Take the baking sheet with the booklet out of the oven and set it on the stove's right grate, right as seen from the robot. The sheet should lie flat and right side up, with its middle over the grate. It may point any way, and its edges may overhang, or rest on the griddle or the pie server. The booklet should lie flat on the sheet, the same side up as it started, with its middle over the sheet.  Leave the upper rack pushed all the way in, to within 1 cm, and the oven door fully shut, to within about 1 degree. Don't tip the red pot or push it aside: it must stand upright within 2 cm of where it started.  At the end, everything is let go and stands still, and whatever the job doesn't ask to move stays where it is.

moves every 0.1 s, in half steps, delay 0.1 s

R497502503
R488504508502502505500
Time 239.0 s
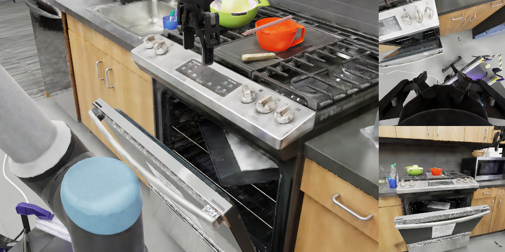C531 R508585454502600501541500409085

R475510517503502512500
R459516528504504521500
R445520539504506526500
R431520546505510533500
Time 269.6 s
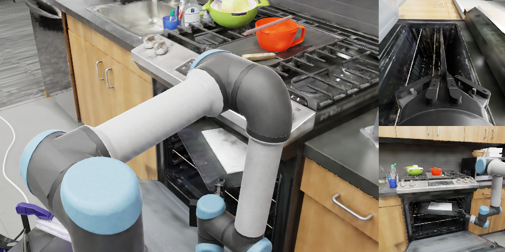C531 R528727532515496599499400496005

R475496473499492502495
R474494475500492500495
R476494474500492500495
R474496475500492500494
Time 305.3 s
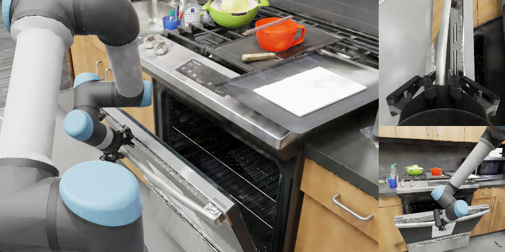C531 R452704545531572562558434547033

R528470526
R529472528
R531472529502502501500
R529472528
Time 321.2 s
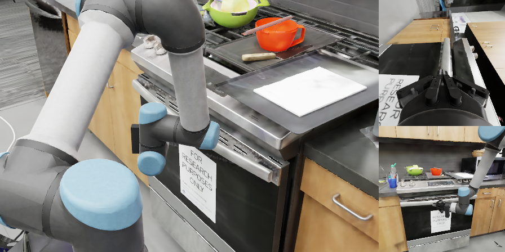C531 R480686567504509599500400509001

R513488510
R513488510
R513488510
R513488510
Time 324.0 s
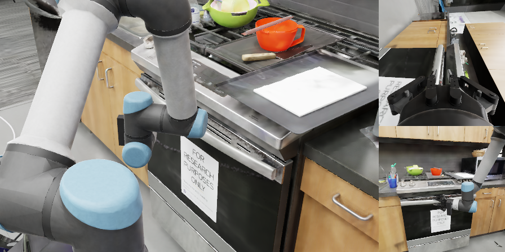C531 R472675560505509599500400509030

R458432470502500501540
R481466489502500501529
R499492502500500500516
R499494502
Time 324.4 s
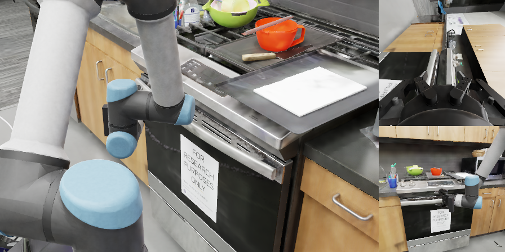C531 R463663554505509599500400509083

R502494501
R501494503
R501496503
R499498502
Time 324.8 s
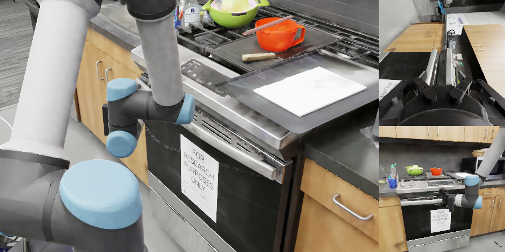C531 R463662554505509599500400509085

hold
hold
hold
hold
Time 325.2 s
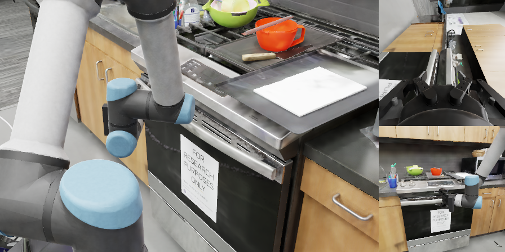C531 R463662554505509599500400509085

hold
hold
hold
hold
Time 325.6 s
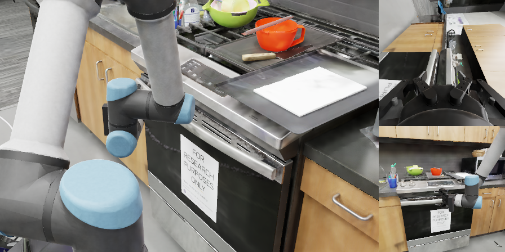C531 R463662554505509599500400509085

hold
hold
hold
hold
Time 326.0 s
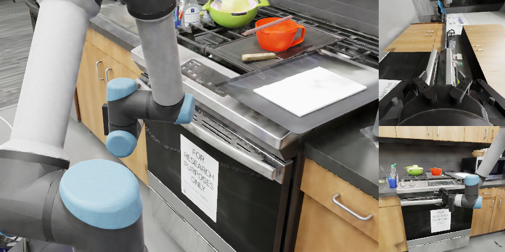C531 R463662555505509599500400509085

done
